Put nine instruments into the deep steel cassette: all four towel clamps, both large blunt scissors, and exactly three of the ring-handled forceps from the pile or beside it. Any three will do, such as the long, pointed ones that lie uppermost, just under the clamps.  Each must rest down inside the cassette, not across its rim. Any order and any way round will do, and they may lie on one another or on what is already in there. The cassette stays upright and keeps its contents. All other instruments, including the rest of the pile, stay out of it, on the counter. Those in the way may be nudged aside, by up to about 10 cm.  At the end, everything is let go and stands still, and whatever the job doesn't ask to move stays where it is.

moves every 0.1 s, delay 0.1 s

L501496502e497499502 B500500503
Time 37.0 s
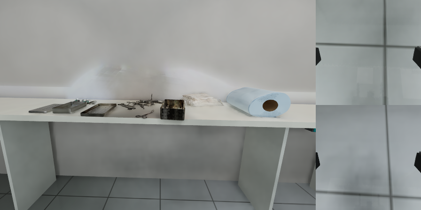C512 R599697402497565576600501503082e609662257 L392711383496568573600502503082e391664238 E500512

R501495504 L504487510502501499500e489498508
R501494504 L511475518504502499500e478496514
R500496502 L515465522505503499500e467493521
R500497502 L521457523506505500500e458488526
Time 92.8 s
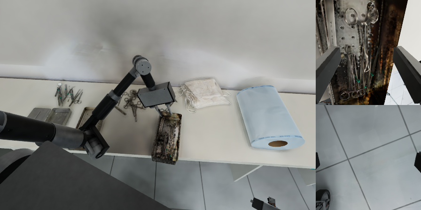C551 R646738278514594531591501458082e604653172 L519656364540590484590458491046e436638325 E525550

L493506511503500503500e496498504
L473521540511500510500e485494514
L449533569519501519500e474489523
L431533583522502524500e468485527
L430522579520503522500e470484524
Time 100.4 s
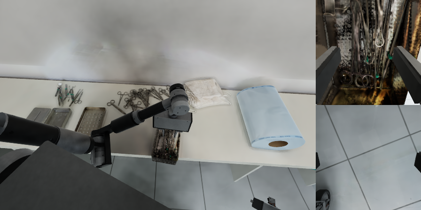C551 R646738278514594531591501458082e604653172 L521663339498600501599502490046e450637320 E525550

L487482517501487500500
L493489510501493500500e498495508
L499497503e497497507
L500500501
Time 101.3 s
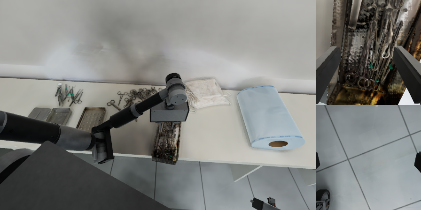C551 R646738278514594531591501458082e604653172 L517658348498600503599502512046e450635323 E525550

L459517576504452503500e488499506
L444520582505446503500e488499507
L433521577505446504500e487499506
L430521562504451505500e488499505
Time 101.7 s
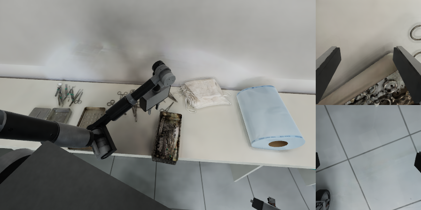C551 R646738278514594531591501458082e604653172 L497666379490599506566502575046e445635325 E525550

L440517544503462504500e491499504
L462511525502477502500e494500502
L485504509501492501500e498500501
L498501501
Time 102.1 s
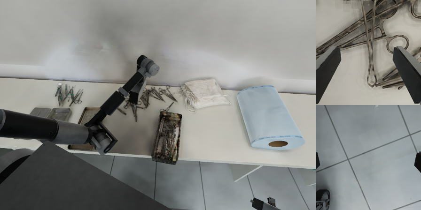C551 R646738278514594531591501458082e604653172 L476672395483598504524500597046e442635327 E525550

hold
hold
hold
hold
L504505500499499496471
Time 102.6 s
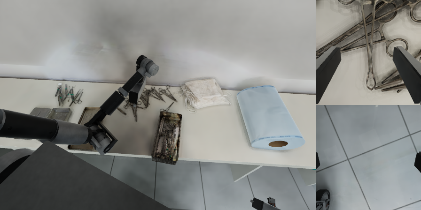C551 R646738278514594531591501458082e604653172 L476672395482598504524500597046e442635327 E525550

L507510500498498493471
L506510500498497493490
L507510499498497493500
L508511499498498492500
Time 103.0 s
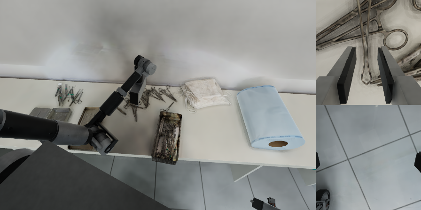C551 R646738278514594531591501458082e604653172 L479675396491600502521500598018e442635326 E525550

L507511500499498493500
L503511500499499497500
L501513499e491503500
L500511499e490502501
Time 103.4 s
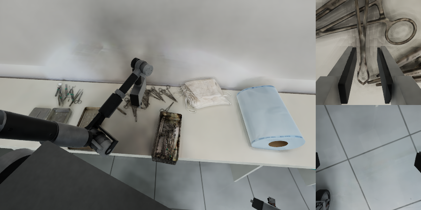C551 R646738278514594531591501458082e604653172 L482680396499600500519500598018e441637324 E525550

L498507500
L499504500
L499502500
L500501500500500500488
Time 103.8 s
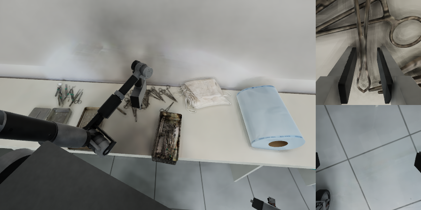C551 R646738278514594531591501458082e604653172 L482682396499600500519500598018e440637324 E525550

L500500500500500500488
hold
hold
hold
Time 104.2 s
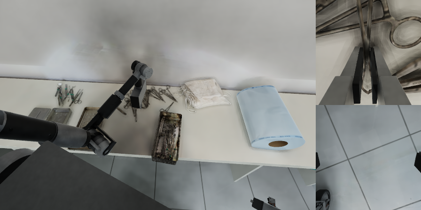C551 R646738278514594531591501458082e604653172 L482683396499600500519500598006e440637324 E525550

hold
L500494500500500500506
L500488500
L500474500
L500461501
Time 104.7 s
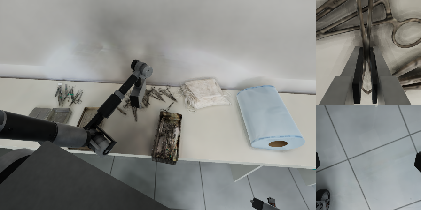C551 R646738278514594531591501458082e604653172 L481681395499600499519501598006e440637324 E525550

L505468497501506500500
L509478493501513499500
L511482488500515499500e497497506
L513482485500515500500e498497505
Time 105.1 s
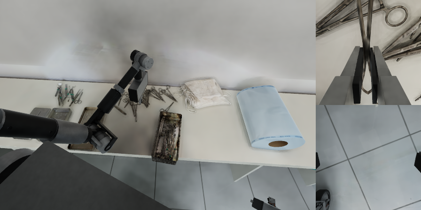C551 R646738278514594531591501458082e604653172 L483668394499600500529500596006e441634327 E525550

L508490491501509501500
L502497498
hold
hold
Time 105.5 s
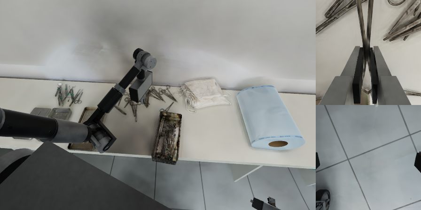C551 R646738278514594531591501458082e604653172 L487664389499600500542500591005e441634328 E525550

hold
L504500498500503500500e501500500
L513500490500511500500e504500498
L525500479500521500500e507501496
L536500469500530500500e510501494
L542500460500536500500e513502492
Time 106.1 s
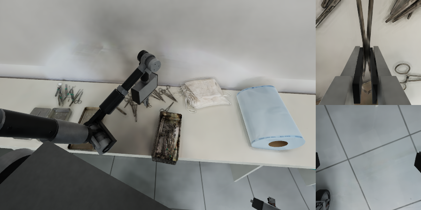C551 R646738278514594531591501458082e604653172 L491663386499600501556500583005e442634328 E525550

L544499453500540500500e514502491
L542500450499541500500e514501491
L540499448499541500500e515501490
L534498451500537500500e513501491
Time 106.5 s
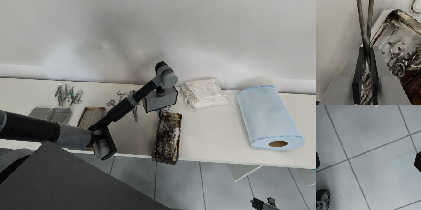C551 R646738278514594531591501458082e604653172 L512663364499600500595501530005e448635324 E525550

L528499455500533500500e511501491
L519499466500525500500e508501493
L511499478500514500500e505501496
L504500492500505500500e502500498
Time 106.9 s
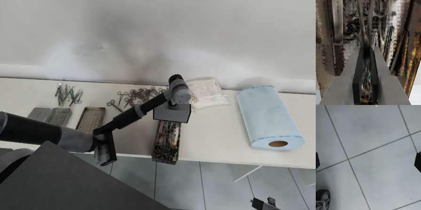C551 R646738278514594531591501458082e604653172 L522663348499600501599501487005e453635321 E525550

L501500499
hold
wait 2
L500506500
L500511500
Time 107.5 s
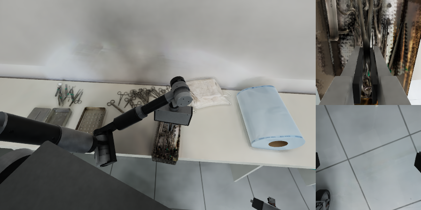C551 R646738278514594531591501458082e604653172 L523663346499600500599501484005e453635321 E525550

L500514499
L500514500e488501507
L499510500e489499510
L498510501
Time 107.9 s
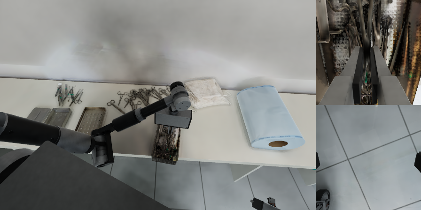C551 R646738278514594531591501458082e604653172 L523669346500600500599500484005e450637321 E525550

L500513501
L499514500
L499514500
L499510500e492499506
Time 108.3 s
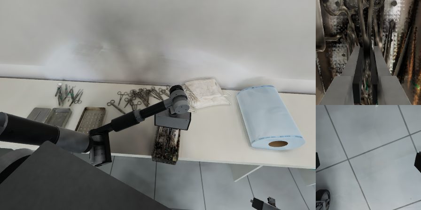C551 R646738278514594531591501458082e604653172 L524674346500600500599500484005e448637321 E525550

L499504500500500500514e494498507
L499501501501500500513
hold
hold
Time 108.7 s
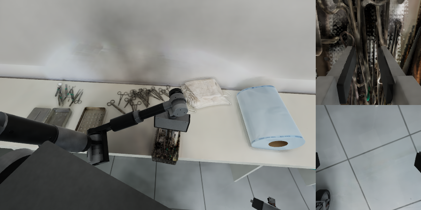C551 R646738278514594531591501458082e604653172 L523676346500600500599501484019e446637322 E525550

hold
hold
L500485500
L500471500
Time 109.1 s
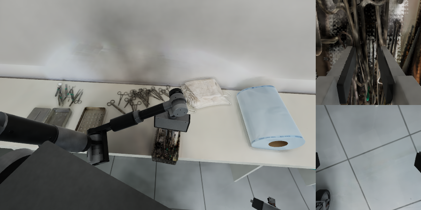C551 R646738278514594531591501458082e604653172 L523675346499600500599501484019e446637323 E525550

L501474501500500500527
L502479501500500500527
L496481503500497500506e500492511
L491481506501494500500e496493512
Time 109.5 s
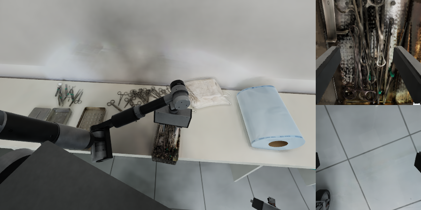C551 R646738278514594531591501458082e604653172 L523665346499600500599501485046e449634325 E525550

L485482511502493500500
L483482512502493500500
L490490507501496500500
L498497502
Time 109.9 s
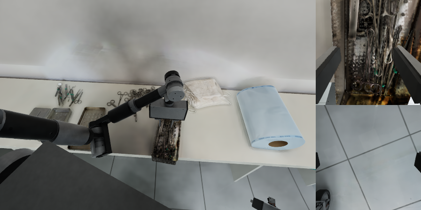C551 R646738278514594531591501458082e604653172 L517658349499600502600501494046e447633328 E525550

hold
hold
L495502506500497500500e496501500
L480508523500489500500e486506499
L459516543501478500500e473511497
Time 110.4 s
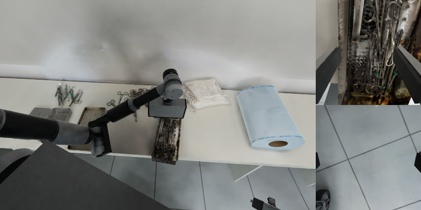C551 R646738278514594531591501458082e604653172 L515658352499600502600501499046e445633328 E525550

L437522557502470500500e461514494
L417524564503466501500e454515492
L401523563504464503500e452514490
L394520555506465504500e453511489
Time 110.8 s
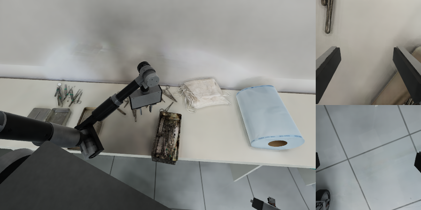C551 R646738278514594531591501458082e604653172 L491665373497600505593501536046e432638326 E525550

L399514543506469505500e457508489
L416508529505476505500e467505491
L449503516504486503500e481502494
L480501505501495501500e492501497
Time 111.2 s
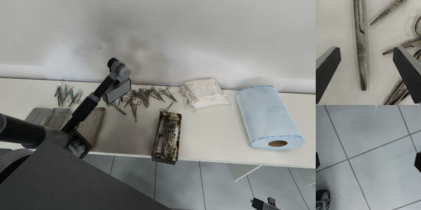C551 R646738278514594531591501458082e604653172 L448671393486598511566501575046e415641322 E525550

L496500501
hold
hold
hold
L503505498498500497476
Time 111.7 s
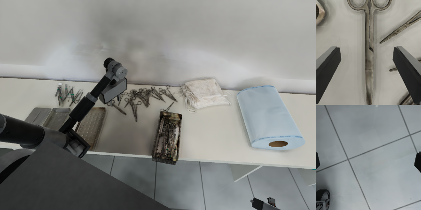C551 R646738278514594531591501458082e604653172 L445672394486598511564501577046e413641321 E525550

L506510496496500494476
L505510496495500494492
L505510496495500494500
L507511496495500494500
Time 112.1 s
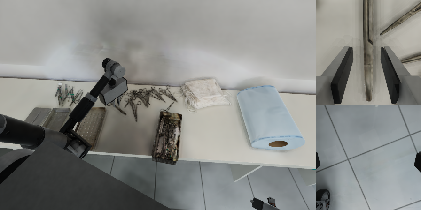C551 R646738278514594531591501458082e604653172 L447675393493600506565500576024e413642321 E525550

L506510497495499495500
L502510499497499497500
L500513499
L500510499
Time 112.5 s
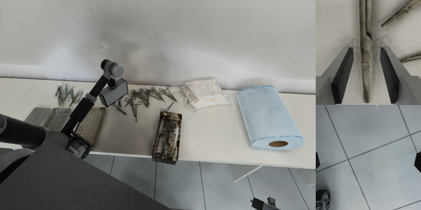C551 R646738278514594531591501458082e604653172 L449680392499600500564500577023e414642320 E525550

L500507499
L500504500
L500503500
L500501500500500500485
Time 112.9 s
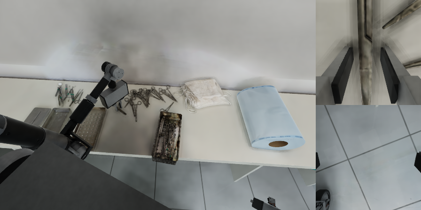C551 R646738278514594531591501458082e604653172 L449682392500600500564500577023e414643319 E525550

L500500500500500500485
hold
hold
hold
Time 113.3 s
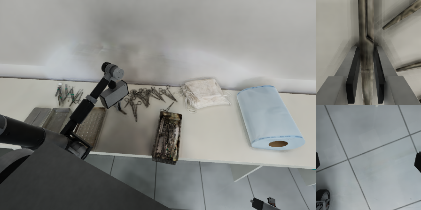C551 R646738278514594531591501458082e604653172 L449683392500600500564500577011e414643319 E525550

hold
L500494500
L500488500
L500474500
L500461501
L508461497501506500500
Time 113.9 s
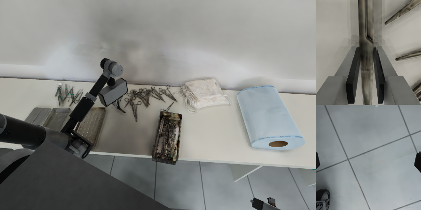C551 R646738278514594531591501458082e604653172 L449675391499600499564502577011e415642321 E525550

L515467491501511500500
L521469485501512500500
L525468482501513500500
L529468479500513500500
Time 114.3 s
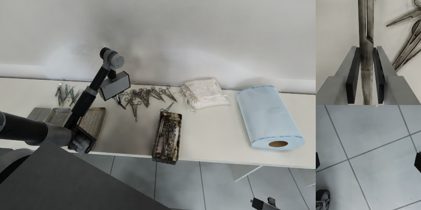C551 R646738278514594531591501458082e604653172 L455661386499600500574501567011e419639325 E525550

L532468477500512499500
L519482487500507499500e519497501
L506495497e509500499
hold
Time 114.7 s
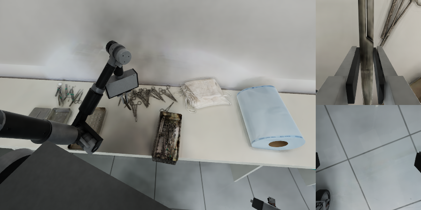C551 R646738278514594531591501458082e604653172 L465651379500600500583500555011e427637328 E525550

hold
hold
L507502496500502500500e503501498
L526509486499509501500e512503494
L550517471498517501500e523505488
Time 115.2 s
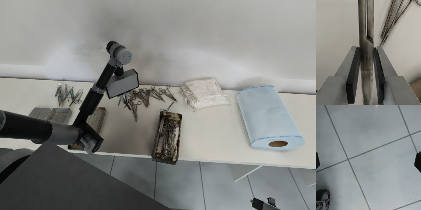C551 R646738278514594531591501458082e604653172 L467652378499600500585501553011e429638327 E525550

L569521456498524501500e531506482
L579521443498528501500e537506477
L580517436499529500500e539504475
L575512433500528499500e537502474
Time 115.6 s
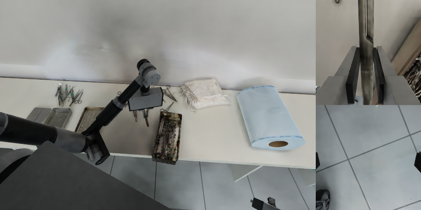C551 R646738278514594531591501458082e604653172 L492659362497600498597503525011e440639321 E525550

L566507435501526498500e534501475
L550502447501520498500e526499480
L529500467501512499500e516499488
L511500487501504499500e506500495
